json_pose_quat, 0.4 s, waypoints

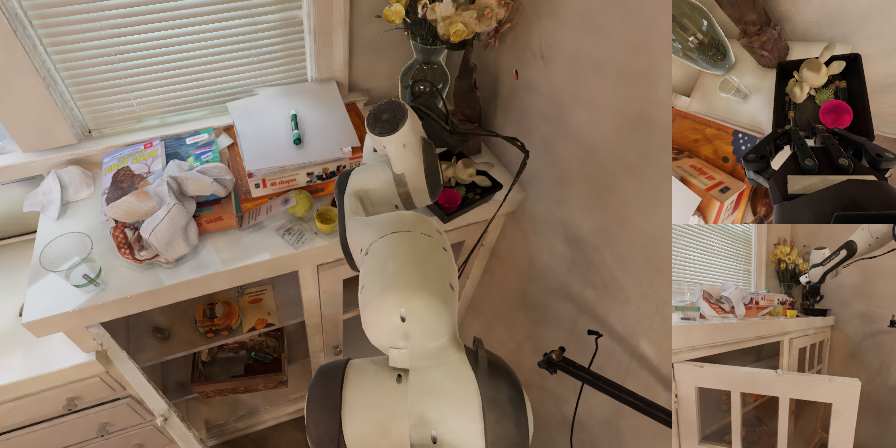R 676 -561 68, 21 -55 -81, -98 -5 -22, 23. Camera 168 -11 754, 55 -34 -76, -53 -85 -1
{"arm": {"position": [0.676, -0.561, 0.068], "rotation": [0.125, 0.668, -0.677, 0.282], "gripper": 0.023}}

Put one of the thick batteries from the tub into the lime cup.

{"arm": {"position": [0.700, -0.581, 0.035], "rotation": [0.114, 0.670, -0.678, 0.282]}}
